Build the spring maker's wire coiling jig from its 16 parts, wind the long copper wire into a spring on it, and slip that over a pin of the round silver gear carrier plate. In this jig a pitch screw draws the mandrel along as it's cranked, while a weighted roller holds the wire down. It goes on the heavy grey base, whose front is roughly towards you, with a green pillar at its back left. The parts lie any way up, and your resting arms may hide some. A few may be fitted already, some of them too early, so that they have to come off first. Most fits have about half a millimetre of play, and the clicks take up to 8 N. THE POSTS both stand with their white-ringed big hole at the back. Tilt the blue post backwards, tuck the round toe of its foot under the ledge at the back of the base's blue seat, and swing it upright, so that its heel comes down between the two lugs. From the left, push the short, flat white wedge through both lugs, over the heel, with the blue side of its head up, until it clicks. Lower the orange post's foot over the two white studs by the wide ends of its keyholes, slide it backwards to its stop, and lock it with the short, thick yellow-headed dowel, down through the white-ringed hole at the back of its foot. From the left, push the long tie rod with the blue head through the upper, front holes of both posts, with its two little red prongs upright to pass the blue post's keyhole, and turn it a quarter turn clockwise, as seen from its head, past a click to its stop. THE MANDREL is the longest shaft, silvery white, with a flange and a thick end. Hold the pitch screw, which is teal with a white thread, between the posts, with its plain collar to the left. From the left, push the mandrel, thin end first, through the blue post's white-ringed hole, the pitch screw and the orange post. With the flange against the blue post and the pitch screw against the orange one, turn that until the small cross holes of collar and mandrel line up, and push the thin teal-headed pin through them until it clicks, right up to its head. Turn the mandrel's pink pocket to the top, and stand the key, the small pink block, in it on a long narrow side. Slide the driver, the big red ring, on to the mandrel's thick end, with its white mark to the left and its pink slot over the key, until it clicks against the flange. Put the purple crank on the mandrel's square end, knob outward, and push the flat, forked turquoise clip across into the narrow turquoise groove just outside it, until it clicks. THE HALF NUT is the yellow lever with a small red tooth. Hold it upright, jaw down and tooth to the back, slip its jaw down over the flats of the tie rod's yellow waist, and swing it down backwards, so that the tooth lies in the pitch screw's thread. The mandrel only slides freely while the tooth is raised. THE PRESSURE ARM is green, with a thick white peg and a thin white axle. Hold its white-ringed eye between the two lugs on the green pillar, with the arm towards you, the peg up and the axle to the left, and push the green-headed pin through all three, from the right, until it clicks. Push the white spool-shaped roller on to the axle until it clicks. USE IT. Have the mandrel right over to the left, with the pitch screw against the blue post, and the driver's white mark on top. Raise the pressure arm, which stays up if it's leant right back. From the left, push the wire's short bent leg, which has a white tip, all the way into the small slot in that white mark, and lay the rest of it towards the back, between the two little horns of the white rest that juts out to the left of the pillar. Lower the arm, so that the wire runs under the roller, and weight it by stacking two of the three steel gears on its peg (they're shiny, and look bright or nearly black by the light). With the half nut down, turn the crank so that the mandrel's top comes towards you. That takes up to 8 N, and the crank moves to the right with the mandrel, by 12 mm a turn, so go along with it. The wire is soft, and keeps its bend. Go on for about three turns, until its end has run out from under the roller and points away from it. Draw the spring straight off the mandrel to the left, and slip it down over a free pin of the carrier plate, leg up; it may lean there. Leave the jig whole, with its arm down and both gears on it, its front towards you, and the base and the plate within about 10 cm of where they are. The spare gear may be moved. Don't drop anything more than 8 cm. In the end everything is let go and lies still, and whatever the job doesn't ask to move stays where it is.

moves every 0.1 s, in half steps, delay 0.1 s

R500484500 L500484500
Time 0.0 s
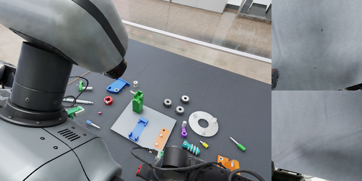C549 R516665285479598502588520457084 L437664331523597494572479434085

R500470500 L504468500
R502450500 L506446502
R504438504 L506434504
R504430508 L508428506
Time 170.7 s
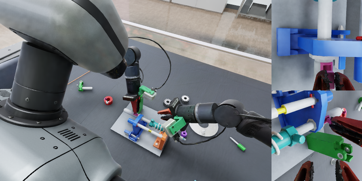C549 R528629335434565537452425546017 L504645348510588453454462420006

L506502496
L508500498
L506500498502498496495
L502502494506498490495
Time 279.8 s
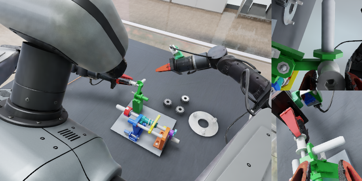C549 R529620384417550526556567549022 L499633381596510473518406529023

L533492469496506496490
L535488463496508496490
L537486457494510496490
L535486459494510494490
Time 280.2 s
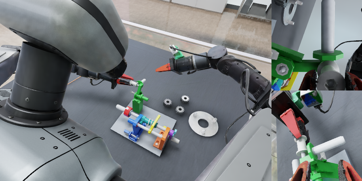C549 R529620384417550526556567549022 L500633381596510473518406529023

L533486461496508494490
L529486463494508496490
L529488463494508496490
L529486463494508496490
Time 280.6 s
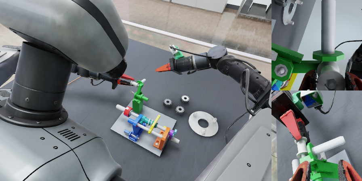C549 R529620384417550526556567549022 L501633380596510473518406529023

L529486463494508494490
L527486463494508494490
L527488463494508496490
L527486465494508496490
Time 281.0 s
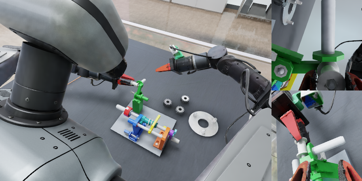C549 R529620384417550526556567549022 L502633380596510473518406529023

L521488469496508496490
L517488470496508496490
L517488470498508496490
L502498492498504498490
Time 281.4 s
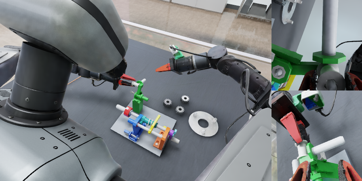C549 R529620384417550526556567549022 L502633379596510472518406530023

L486506512498498502490
L488506512498498502514
L490506508498498500508
L492504504498500500506
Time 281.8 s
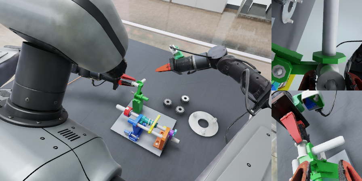C549 R529620384417550526556567549022 L502633379595510472519407531024

L492504502
L494506504
L492506504
L494504506
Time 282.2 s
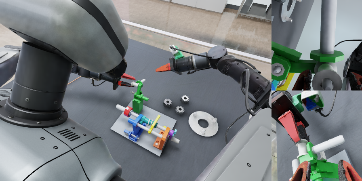C549 R529620384417550526556567549022 L502633379595509472518407531031

L496502504
L484500504
L468496505
L456494513502502502489
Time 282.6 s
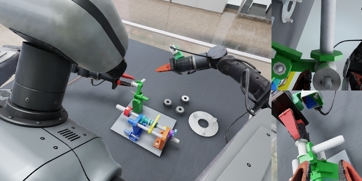C549 R529620384417550526556567549022 L500633380596509472518407531031

L454490513504502502489
L451494521510504508494
L447498527514508516500
L433500546523514525500
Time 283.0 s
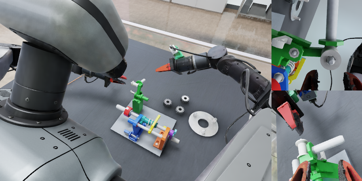C549 R529620384417550526556567549022 L491633383594515469524407528021

L418500560529516529500
L402506586537518537500
L394510593541522541500
L400512600543524543500
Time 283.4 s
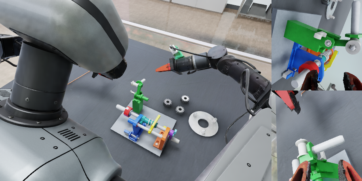C549 R529620384417550526556567549022 L474636393582543462548412504021

L406512596541524543500
L408516596541524543500
L410520598541526543500
L416526596541528545500
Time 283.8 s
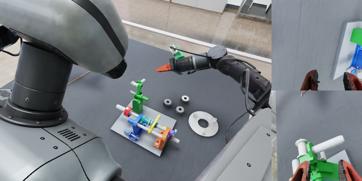C549 R529620384417550526556567549022 L451641412556576467570435471021

L418532594541528545500
L426542584539528545500
L430552574537526545500
L453556555531522539500
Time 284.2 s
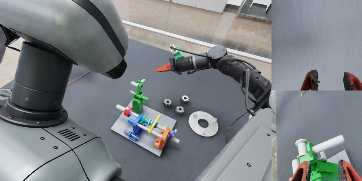C549 R529620384417550526556567549022 L433649430522596484577473443021

L469556537525520533500
L490550514516514520500
L506538500508510512500
L510522496504504504500
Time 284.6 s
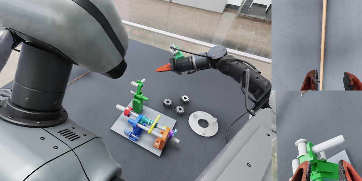C549 R529620384417550526556567549022 L426658438502600499573499432021

L512510494
L508504496
L506504496
L506504496
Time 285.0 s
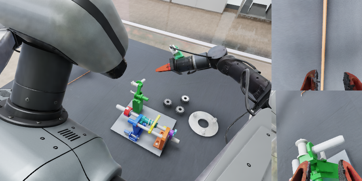C549 R529620384417550526556567549022 L426659438500600500573500432021

L508504496
L506502498
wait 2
L500514504
L498528510
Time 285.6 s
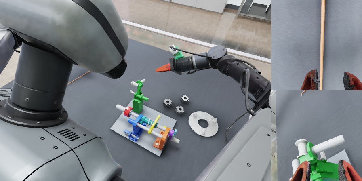C549 R529620384417550526556567549022 L427660438501600501573500431021

L496542512
L496548512
L500548506
L500546502
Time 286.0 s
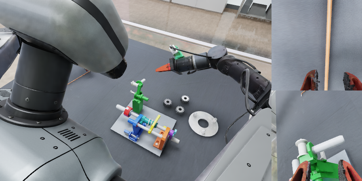C549 R529620384417550526556567549022 L426667440501600501572500431021

L500534500
L498524500
L498512502
L498506502
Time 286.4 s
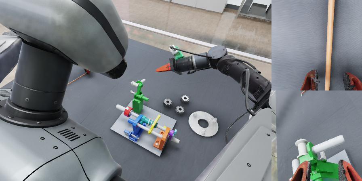C549 R529620384417550526556567549022 L427673440501600500572500431021

L498500502500500502479
L498500502500500502479
L496500502500500502491
L496500502
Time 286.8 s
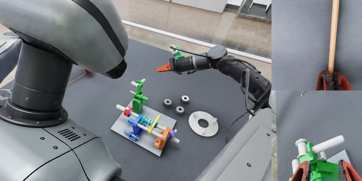C549 R529620384417550526556567549022 L427674440501600501572500431003

L496500502
hold
hold
hold
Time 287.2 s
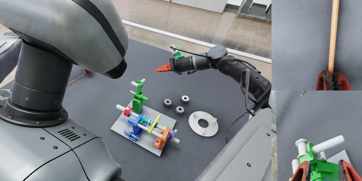C549 R529620384417550526556567549022 L427674440500600501572500431003

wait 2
R492490490506494496500 L498480500
R484482480510488494500 L498460500498498500498
R465458459520472490500 L512442490494494500498
R455440447528460487500 L522430489490492500498
R440422434536446483500 L543424461484490500498
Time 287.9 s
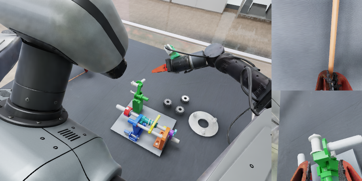C549 R523616379416551519551560562022 L426668438498600496574499433003

R432414430543436479500 L558424437480484502498
R432418432547432477500 L576426414476486501498
R433424438547432477500 L584432404476486501498
R431434440545430479500 L593440394476488501498
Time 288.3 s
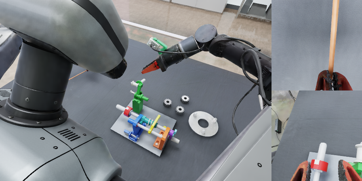C549 R511602365420560499523533592022 L435655425496598481583492444003

R433440440545430479500 L591444392476488501498
R435452442545432477500 L591448390476490501498
R437460444545430477500 L589450390478490501498
R439474446545430477500 L591452386478490501498
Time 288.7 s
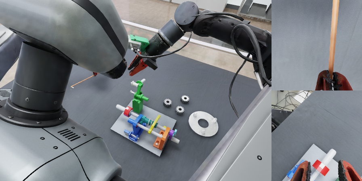C549 R500593355431571486486506599022 L450647406497594465588486455003

R441486447545430477500 L591452386480490500498
R443502451543432479500 L591452386480490500498
R447514457542436481500 L589452384480492500498
R455532467534446485500 L585452390482492500498
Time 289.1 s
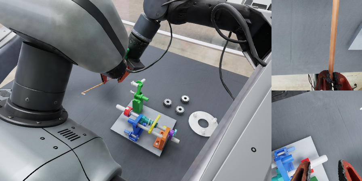C549 R490591345451585482441483579022 L466638385499587451593483467003

R463542473526456487500 L581452394484494500498
R474540481516470490500 L566456412488496500498
R482536484510480494500 L556462425492498500498
R490522492504490498500 L539472447
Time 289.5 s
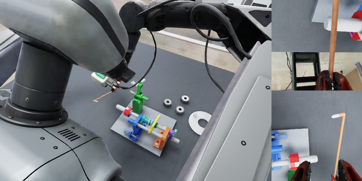C549 R483598340465593487418477553022 L481630364501581442596482477003

R494510494 L529478463496500498498
R498504498 L514484480
L506490490
L504492494
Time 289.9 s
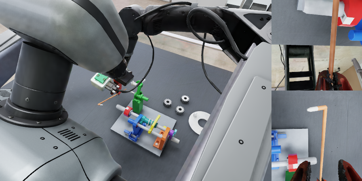C549 R482600340466593487417477550022 L485628358501580440596482477003

L504492496
L504492496
L504492496
L502494496
L502496496
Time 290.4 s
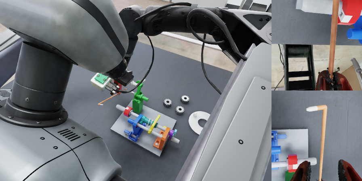C549 R482600339466593487417476550022 L486627358502580440596481477003

hold
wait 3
R492516494
R486532488498500502500
R476548483
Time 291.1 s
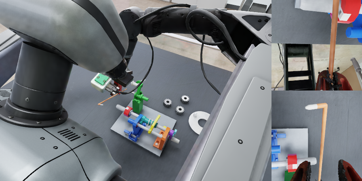C549 R482601339466593488416476549022 L486626358502580440596481477003

R474556483496502504500
R478546483
R486534488
R494516494
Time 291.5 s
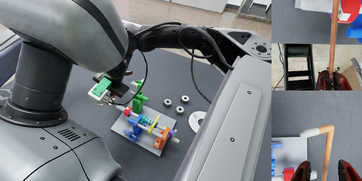C549 R478610337465593487417476550022 L486626358502580440596481477003

R498506498
R500500500498500498478
R500500500498500498478
R500500500500500498490
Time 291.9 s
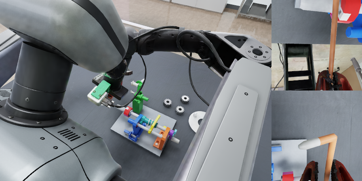C549 R477612336465593486416476549006 L486626358502580440596481478003

hold
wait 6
L500500500500500500514
L500498498500500500510
L500498498500500500507
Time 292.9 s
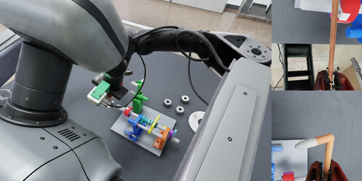C549 R477612336465593486416476549003 L486626358502580440596481478009

hold
L498488514
L495478526
R504486506498512504497 L497464538
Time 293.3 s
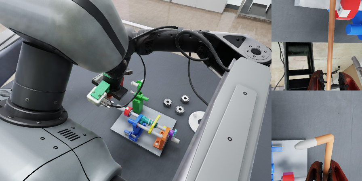C549 R477612336466593486416476549003 L486625358501579439595480477013

R506472514494522506497 L499456542
R509452522492538512498 L499462534502498494500
R511438528490550518498 L501472526502498486500
R515430530481560526498 L492492520507498470500
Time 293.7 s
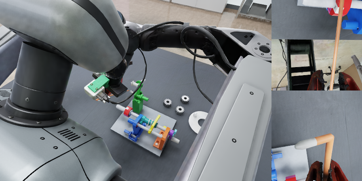C549 R477607337457589487428475565003 L486618364503580440595478476013

R517428534475568531498 L486508518509496456500
R517436536469568537498 L470524517511496444500
R517444532465564539498 L460534515514496434500
R515452530459562539498 L450546509512496436500
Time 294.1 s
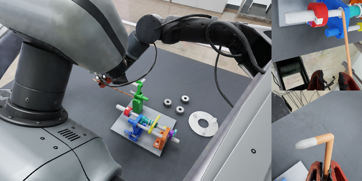C549 R477594342434575494468480593003 L485618366531578445581448472013

R515458528457560541498 L448550507509494440500
R511464524453554541498 L454546505505494452500
R512470520451550541498 L456542503501494464500
R510476520447548543498 L468530503501494478500
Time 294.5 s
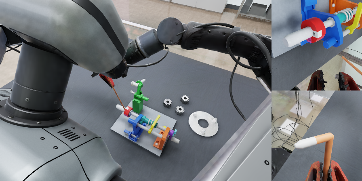C549 R478585347416553503509509599003 L479626366560563451554423467013

R512478520447546543498 L476522501498494488500
R514484520443542543498 L488510502500496494500
R512486520441538543498 L492508502
R510492520439536543498 L496504500
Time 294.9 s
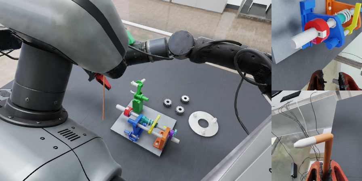C549 R478579351406530514529551581003 L475628367566558452548418468013

R510496520439534543498 L496504500
R510502518437532542498 L496504500
R510504518437530542498 L498504502
R510508516437528542498 L498504502
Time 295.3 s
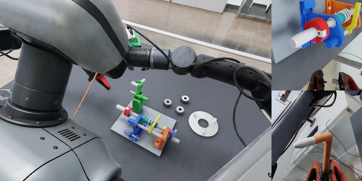C549 R479577355405510528522587544003 L475628366567557452548418468013

R510512518435526542498
R508518516433524542498
R508520516433524540498
R508526514433522540498
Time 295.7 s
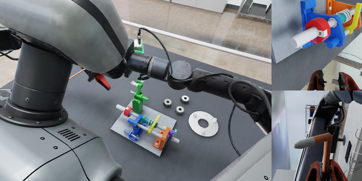C549 R480578359410498543497600498003 L475629366567557452548418468013

R508528514431522540498
R506532514433522538498
R502536512433520538498
R500542512433520538498
